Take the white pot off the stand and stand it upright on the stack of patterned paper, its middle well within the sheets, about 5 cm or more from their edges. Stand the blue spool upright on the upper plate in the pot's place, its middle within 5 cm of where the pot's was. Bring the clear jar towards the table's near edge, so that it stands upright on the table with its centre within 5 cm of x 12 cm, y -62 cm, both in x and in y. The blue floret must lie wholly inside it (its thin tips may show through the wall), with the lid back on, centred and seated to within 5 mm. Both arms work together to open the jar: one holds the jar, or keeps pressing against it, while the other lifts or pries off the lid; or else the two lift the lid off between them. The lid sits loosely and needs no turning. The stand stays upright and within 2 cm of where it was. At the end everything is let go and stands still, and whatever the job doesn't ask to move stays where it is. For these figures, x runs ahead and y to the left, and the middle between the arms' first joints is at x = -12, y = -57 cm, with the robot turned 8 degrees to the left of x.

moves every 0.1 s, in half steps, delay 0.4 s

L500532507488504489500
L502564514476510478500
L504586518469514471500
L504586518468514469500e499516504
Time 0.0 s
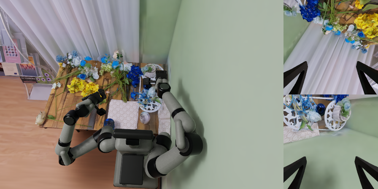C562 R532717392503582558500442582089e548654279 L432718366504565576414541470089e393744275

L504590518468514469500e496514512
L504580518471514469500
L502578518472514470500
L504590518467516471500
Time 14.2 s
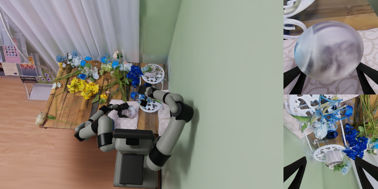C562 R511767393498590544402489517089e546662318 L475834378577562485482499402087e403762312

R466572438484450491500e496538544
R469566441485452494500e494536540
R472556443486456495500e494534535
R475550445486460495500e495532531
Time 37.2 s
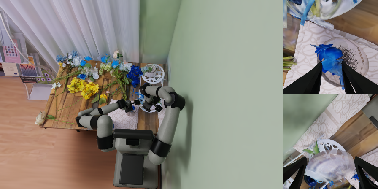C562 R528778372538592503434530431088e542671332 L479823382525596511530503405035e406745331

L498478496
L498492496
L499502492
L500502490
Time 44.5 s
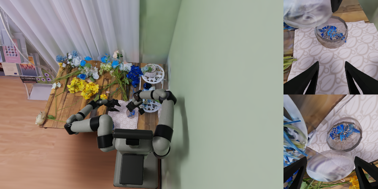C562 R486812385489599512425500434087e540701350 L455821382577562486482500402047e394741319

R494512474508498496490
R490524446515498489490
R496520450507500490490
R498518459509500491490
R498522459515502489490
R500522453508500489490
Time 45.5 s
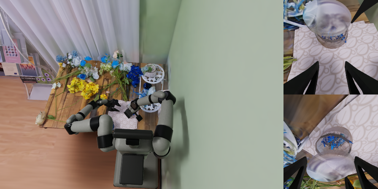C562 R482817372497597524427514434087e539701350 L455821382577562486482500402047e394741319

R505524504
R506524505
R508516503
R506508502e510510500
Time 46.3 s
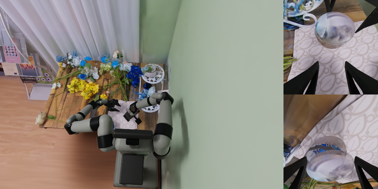C562 R481824371497597524427514434087e537707351 L455821382577562486482500402047e394741319

R513504512495502504490
R511506508489502509490
R513508509487502511490
R513510507489502509490
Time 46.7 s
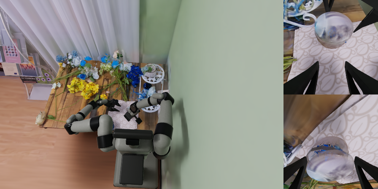C562 R483824372498597524427515434087e538708351 L455821382577562486482500402047e394741319

R511510505490502507490
R510512503490502507490
R510514500492502504490
R512518497
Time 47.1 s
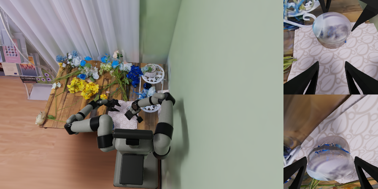C562 R483825373491598517426505433087e540708351 L455821382577562486482500402047e394741319

R513518492
R514518491
R517518490
R517518487
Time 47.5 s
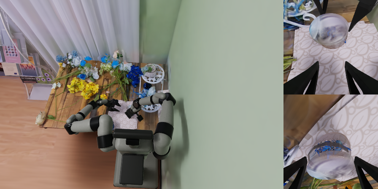C562 R482824375487598513425499433087e541709351 L455821382577562486482500402047e394741319

R518518488
R517518487
R517518487
R517518487
R511510491
R509504494
R506496495
R501488498
R506480495
R513476492
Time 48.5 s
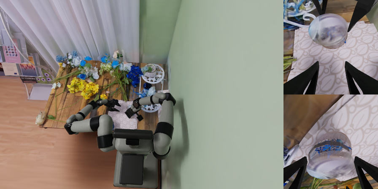C562 R483824376487598513425499433087e541709351 L455821382577562486482500402047e394741319

R514484495
R514494505
R511500505
R509500504
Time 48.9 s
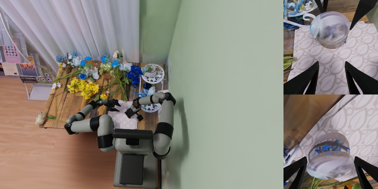C562 R482822373487599511426498433087e541707351 L455821382577562486482500402047e394741319

R509500504
R509500504
R508500503
R504500501
hold
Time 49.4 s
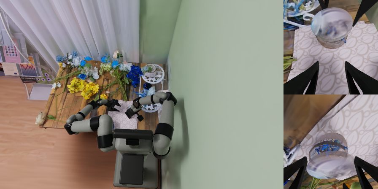C562 R483821374488599511426498433087e542706351 L455821382577562486482500402047e394741319

hold
hold
R499504494514498501490
R499508492529498504490
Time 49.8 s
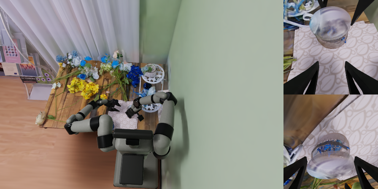C562 R484821374488599512425499433087e542706350 L455821382577562486482500402047e394741319

R497508483527498497490
R498506489521500488490
R492506497515500489490
R487512493509498494490
R494516495
R496518495
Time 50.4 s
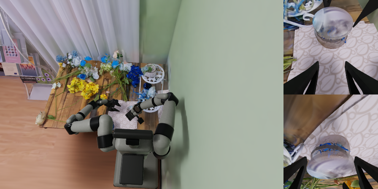C562 R485822373492595530425514435087e543706350 L455821382577562486482500402047e394741319

R495512494e508520503
R497506500e509516501
R504504505
R509504511
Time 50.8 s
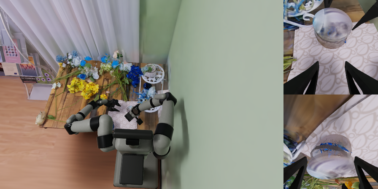C562 R483824371494594533426518435087e542707350 L455821382577562486482500402047e394741319

R506502512
R506502512
R505502511
R505502511
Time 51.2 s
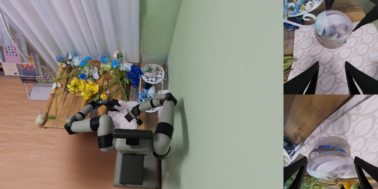C562 R484824372494594534426519435087e542708351 L455821382577562486482500402047e394741319

R503502510
R501502506e510508500
Re510508500
hold
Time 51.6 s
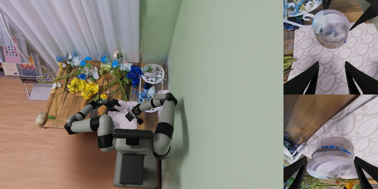C562 R485825373494594534426519435087e543708350 L455821382577562486482500402047e394741319

hold
hold
hold
hold
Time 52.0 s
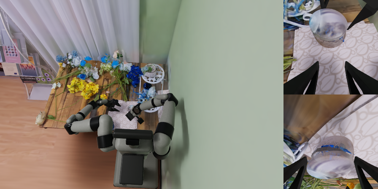C562 R485824375494594534426519435087e544709350 L455821382577562486482500402047e394741319

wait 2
R499502502494500505490
R500504503486500509490
R505506506485500511490
R506506505487500511490
R502506501487500511490
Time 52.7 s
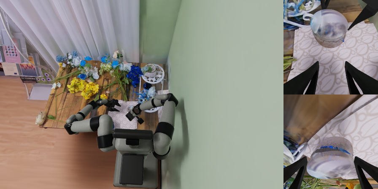C562 R485825374493595532426516434087e545709350 L455821382577562486482500402047e394741319

R502506501485500511490
R500510500491502506490
R503512500
R500508497
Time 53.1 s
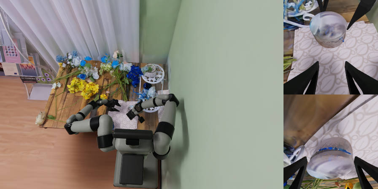C562 R485826375485596522426504433087e546710350 L455821382577562486482500402047e394741319

hold
hold
hold
R499500502502500501514 L524524500500500500540
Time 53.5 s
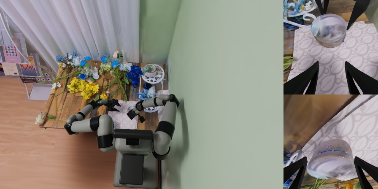C562 R486827375483597518425499433087e547712350 L455821382577562486482500402047e394741319

L550546499500500500540
L573562494500500500530
L580568491498498499510
L567546489
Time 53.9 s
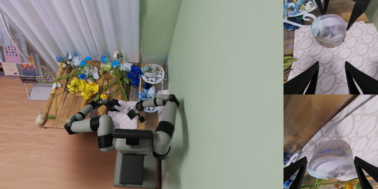C562 R485827375482597519425499434088e547712350 L458823383577562485481500402070e396744320

L551524490
L534510495
L532506496
L524504495
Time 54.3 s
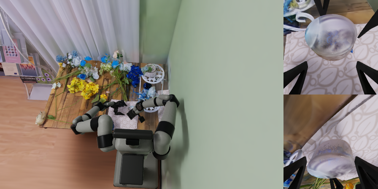C562 R485827375482597519425499434089e547712350 L472833381578561484481499402088e401752321

L508502499
hold
hold
hold
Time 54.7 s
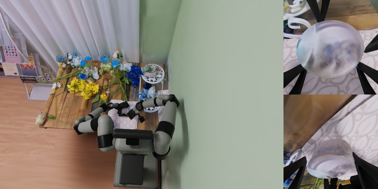C562 R486827375482597519425499433089e547712350 L476834380577561484481498402089e402754321

hold
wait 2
L503500500502500501483
L502500501502500501483
L501500498500500500485
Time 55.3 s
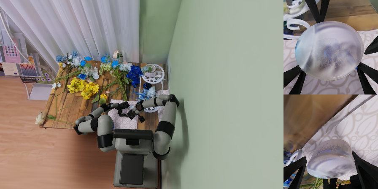C562 R486827375482597519425499434089e547712350 L476834380577562485482499402089e403754321

L501500498500500500485
L501500498500500500485
R510500490492500494500
R517500480487500488500
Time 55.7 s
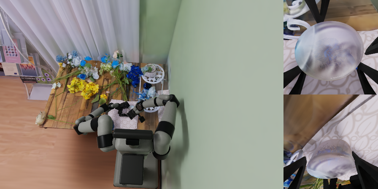C562 R486827375483597519425500434089e547712350 L476834380577562485482499402088e403754321

R518482478483500483500
R514462488483500483500
R510440503486500482500
R508430506486498482500
R503454507493498490500
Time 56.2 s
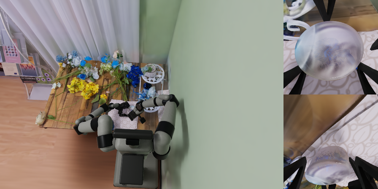C562 R489826369491599507425498433089e545709350 L477834380577562485482500402088e403754321

R500484510
hold
R504502501
R503502500
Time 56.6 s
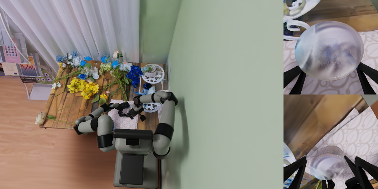C562 R490816370499600499426499433089e543704350 L477834380577562485482500402088e403754321

R503502500
hold
hold
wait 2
R506496502501500498500e501494498
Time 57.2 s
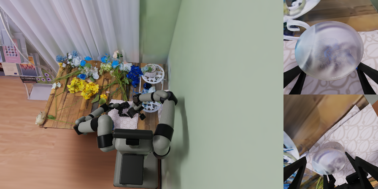C562 R490816370499600500426499433089e542703350 L477834380577562485482499402088e403754321

R520484510507500493500e502478494
R539466518515498486500e503454485
R553442529523496482500e505430476
R571426531528498478500e507412463
R585412532533502475500e506400450
R593398528535502471500e504394436
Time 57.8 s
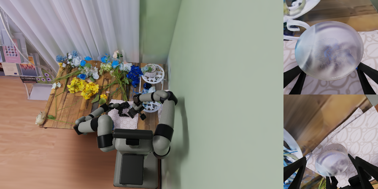C562 R494814371505600504426506433089e542698348 L477834380577562485482499402088e403754321

R594388521538504471500e502394422
R593384511538506471500e498400410
R590386498537508473500e496410403
R583390491536510474500e495422398
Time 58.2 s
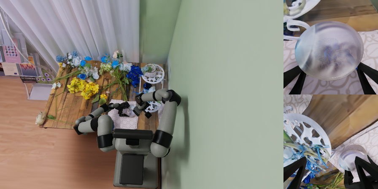C562 R510799376523594524430533436089e542682340 L477834380577562485482499402088e403754321

R573398484534512477500e495436400
R560412479530512482500e496450406
R546428477525510486500e497462419
R532448479519506491500e497474436
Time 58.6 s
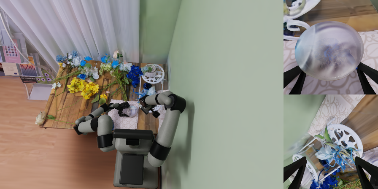C562 R529778375543579544437561452089e541665323 L477834380577562485482499402088e403754321

R519468487512504497500e500486458
R506484495506502499500e501494481
R498494499
hold
